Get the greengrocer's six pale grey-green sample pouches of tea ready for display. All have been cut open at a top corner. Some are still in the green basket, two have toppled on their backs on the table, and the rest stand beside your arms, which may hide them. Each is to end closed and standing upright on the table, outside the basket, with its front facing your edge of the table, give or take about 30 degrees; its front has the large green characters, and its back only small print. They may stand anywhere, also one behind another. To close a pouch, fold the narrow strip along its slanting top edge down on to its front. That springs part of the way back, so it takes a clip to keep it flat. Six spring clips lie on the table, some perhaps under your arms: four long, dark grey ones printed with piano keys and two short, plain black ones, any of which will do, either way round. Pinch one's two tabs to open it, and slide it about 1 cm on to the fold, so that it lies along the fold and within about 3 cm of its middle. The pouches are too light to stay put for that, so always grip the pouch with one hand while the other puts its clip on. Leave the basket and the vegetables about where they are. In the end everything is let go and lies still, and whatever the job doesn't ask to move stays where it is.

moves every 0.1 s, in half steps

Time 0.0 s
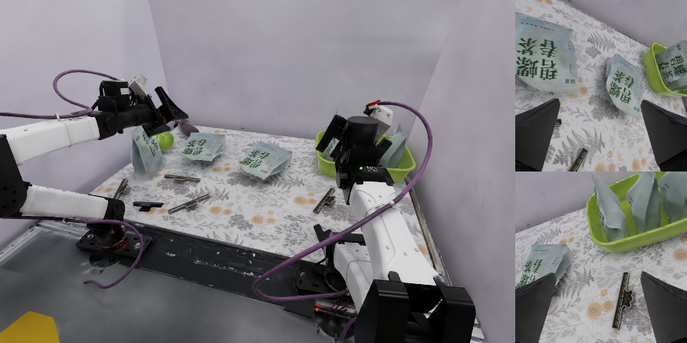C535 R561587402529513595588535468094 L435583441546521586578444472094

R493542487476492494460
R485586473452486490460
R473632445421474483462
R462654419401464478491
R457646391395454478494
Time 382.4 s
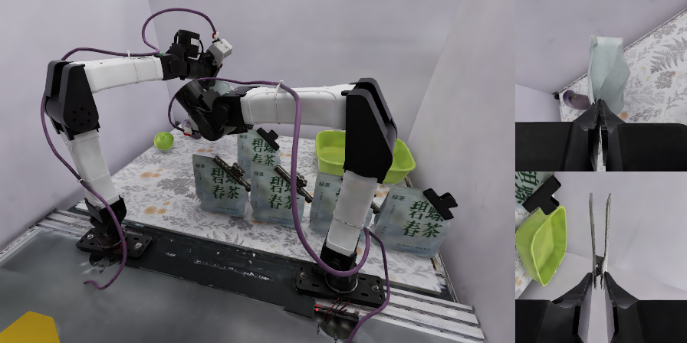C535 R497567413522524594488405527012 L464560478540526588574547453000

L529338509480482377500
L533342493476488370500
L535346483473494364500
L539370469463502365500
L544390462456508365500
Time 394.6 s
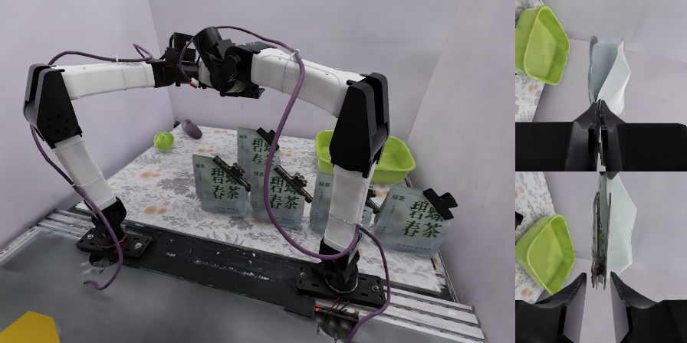C535 R503551426522529593511404527024 L489553451569523568511403522000

R498496501502502501492
R500494500503500503494
R502494499
R500492500
R499494498503500503506
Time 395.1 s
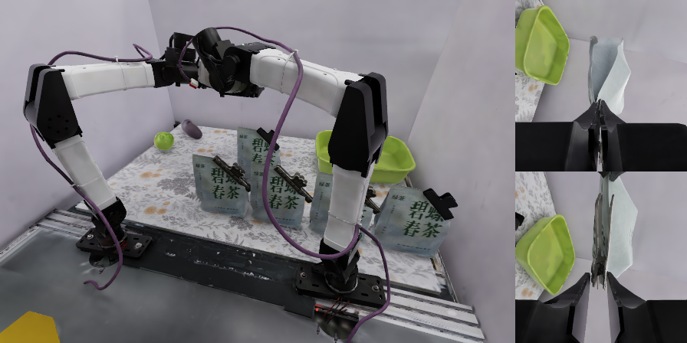C535 R502551426522529593511404527018 L489553451569523568511403522000

R501494498503500503506
R502494499502502501530
R504494499502502501526
R504494491502502501519
R504494484500504500500
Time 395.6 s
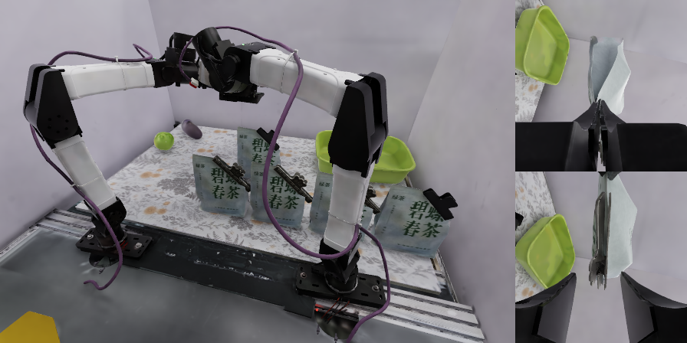C535 R503551426522529593512404527048 L489553451569523568511403522000

R505494472
R508492461497506497500
R503494441497504495500
R504490427497504495500
R516472426500506506500
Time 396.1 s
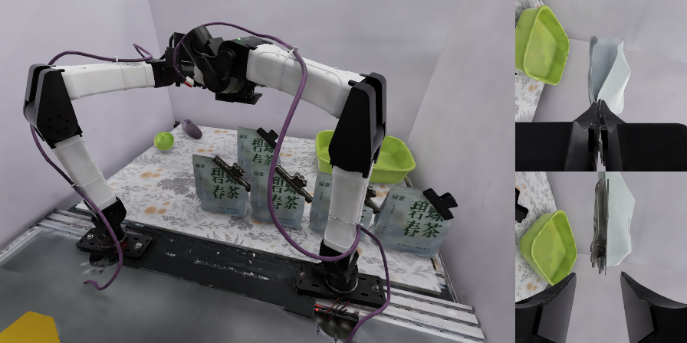C535 R501549419523528593513404526048 L489553451569523568511403522000

R531456430505510517500
R579430461514518536500 L484514510497496505500
R615420488521522548500 L468526519492494510500
R648416498526526551500 L434540540488486518500
R665408500531528556500 L403552556484480525500
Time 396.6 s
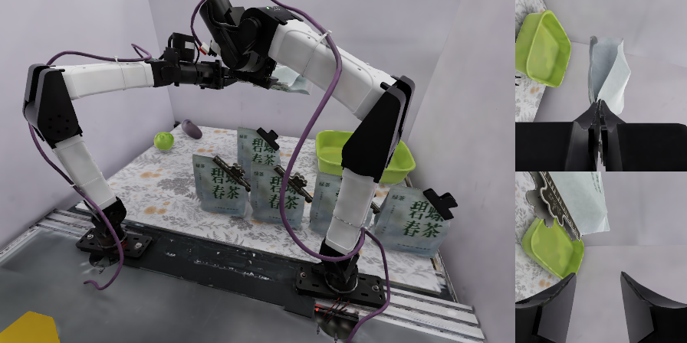C535 R517535414529524593538408512048 L486554454566526570512404525000

R656410488537524552500 L379556565480474528500
R640418484539518548500 L373554558479474528500
R628424475542516541500 L374546541478476526500
R624426467542516534500 L374536533477478525500
R616424453544514528500 L371530521477480523500
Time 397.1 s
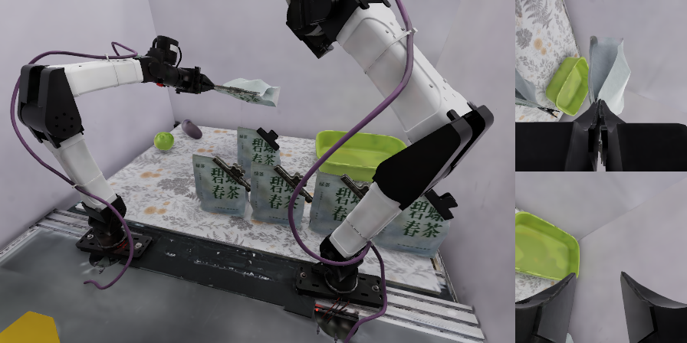C535 R549517407544509589563426476048 L462565467546544577517410540000

R613424441545514523500 L369528514477480523500
R594436440539512517500 L369536497471482522500
R575446441534510510500 L374544484466484521500
R546464461524504504500 L377552466459488519500
R527480478514500498500 L382558452455492518500
